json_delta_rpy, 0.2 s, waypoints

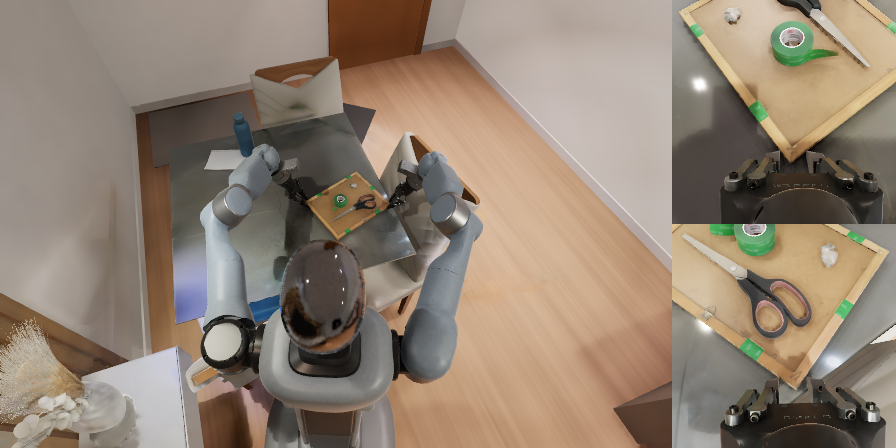R 691 -209 17, 10 39 -92, 97 -23 1, 30. L 689 133 16, 6 -41 -91, -100 -4 -5, 30. Camera -192 -31 1198, 55 3 -83, 4 -100 0

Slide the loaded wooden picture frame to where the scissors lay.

{"right": {"position": {"x": -1.4, "y": 9.7, "z": 0.0}, "rotation": {"roll": 0.8, "pitch": 0.2, "yaw": 0.4}, "grip": 0.27}, "left": {"position": {"x": 0.0, "y": -5.2, "z": 0.2}, "rotation": {"roll": -0.4, "pitch": 0.0, "yaw": -0.3}, "grip": 0.26}}
